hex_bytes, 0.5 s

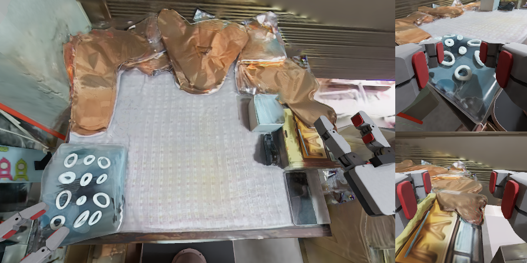R 450 474 232, -15 19 97, 99 3 15, 106. L -356 550 -44, 61 35 71, 72 14 -68, 70. Camera 623, 5 93 36, 100 -5 0

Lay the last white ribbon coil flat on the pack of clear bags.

800800800800800800009A1F5A251178F6C36F9005
